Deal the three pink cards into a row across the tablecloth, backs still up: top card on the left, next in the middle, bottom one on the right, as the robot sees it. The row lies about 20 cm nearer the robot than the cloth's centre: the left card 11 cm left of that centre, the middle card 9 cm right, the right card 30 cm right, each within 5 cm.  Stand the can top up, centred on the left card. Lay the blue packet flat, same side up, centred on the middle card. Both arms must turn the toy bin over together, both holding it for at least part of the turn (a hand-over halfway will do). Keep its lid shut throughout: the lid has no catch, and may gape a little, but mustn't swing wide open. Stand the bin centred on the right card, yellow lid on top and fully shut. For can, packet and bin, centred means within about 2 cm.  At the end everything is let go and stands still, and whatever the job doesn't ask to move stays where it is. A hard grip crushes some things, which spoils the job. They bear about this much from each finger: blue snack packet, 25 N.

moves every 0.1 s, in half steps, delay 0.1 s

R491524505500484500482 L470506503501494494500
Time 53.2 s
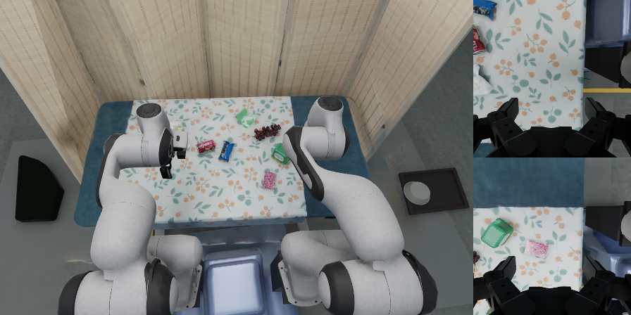C561 R570741384499600500502500400085e576656266 L445744377499600498503498400085e451656261

R481548510500470500482 L439512506503488488500
R470584517500454500486 L397520510506482481500
R468596523500444500500 L382526510506478477500
R465600525500442500500 L376526512506478477500
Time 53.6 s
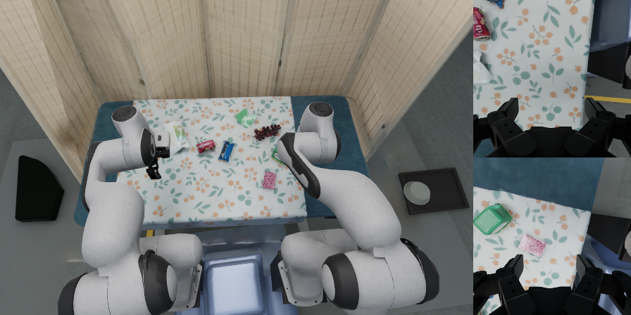C561 R566752386499600500528500404067e577654272 L430747377509600501513500401085e450655263

R465598525502442500500 L376524516506478477500
R466598523502440500500 L390520517506480479500
R466600521500440500500 L398518514506482479500
R466600523500442500500 L419514510504486484500
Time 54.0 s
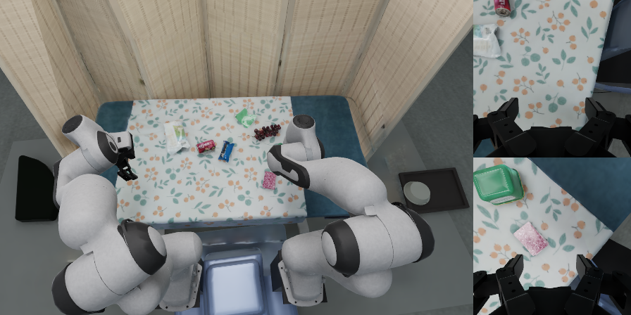C561 R558773390500600500567500426067e577650290 L405751379524597508529501404085e445652275

R463598526500442500500 L433512509503488486500
R468588523500446500500 L457508508501492490500
R470580521500452500500 L469506505501494494500
R476564518502462502500 L490502503
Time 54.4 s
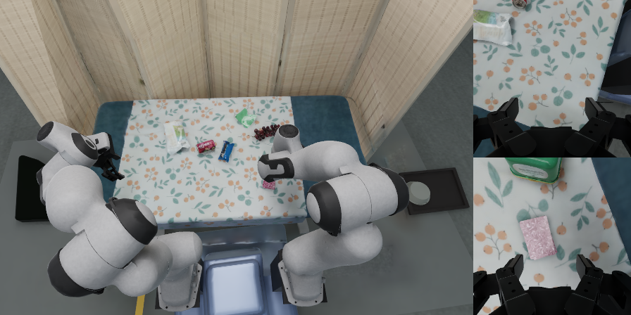C561 R551792394501600499592499460067e572650312 L393754381531594512537500407085e441650284

R480554514500468500500
R487536511500478500500
R491524509500486500500
R498510504500494502500
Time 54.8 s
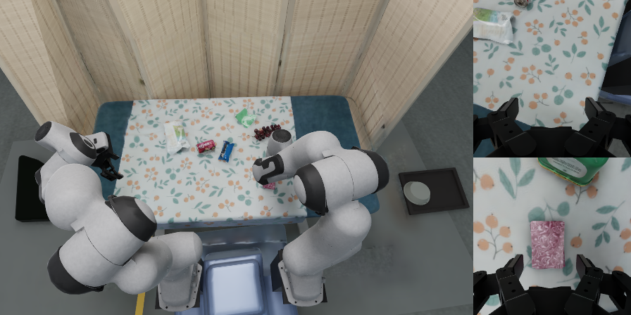C561 R547802396501600500598499480067e567653324 L392754381531594512538500407085e441650285

hold
hold
hold
hold
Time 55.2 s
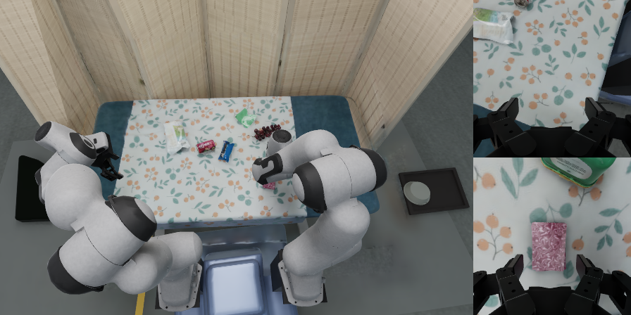C561 R547803396500600499598500481067e566654326 L392754381532594512538499407085e441650285

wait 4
R483524504
R469548507
R471564507
R487560505
R502534504
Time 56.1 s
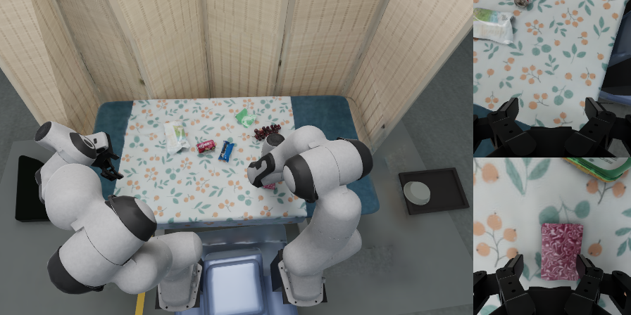C561 R543812397500600499598500481067e562657334 L392754381532594512538499407085e441650285

R500520504
R489508505
R483506504
R480506504
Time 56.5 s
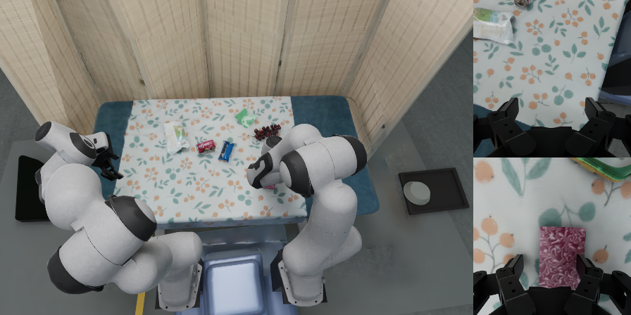C561 R542815398500600499598500481067e560660338 L392754381532594512538499407085e441650285

R480506502
R488498501
R496492500
R508490497
